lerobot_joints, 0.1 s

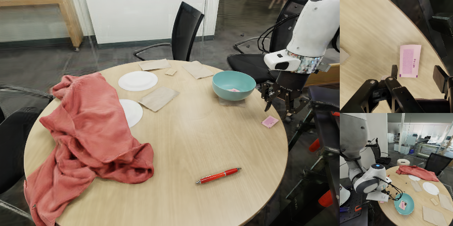R joints -24 20 -3 -162 -48 182 -41, 308 -83 48, 0 0 -100, -88 48 0, 55. Camera 453 497 459, 30 -70 -65, -92 -39 -1
{"j1.pos": -24.2, "j2.pos": 19.5, "j3.pos": -3.2, "j4.pos": -161.9, "j5.pos": -48.2, "j6.pos": 182.2, "j7.pos": -41.3, "grip.pos": 63}

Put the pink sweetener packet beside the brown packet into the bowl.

{"j1.pos": -16.5, "j2.pos": 24.8, "j3.pos": -10.4, "j4.pos": -159.7, "j5.pos": -49.3, "j6.pos": 186.6, "j7.pos": -39.1, "grip.pos": 62}
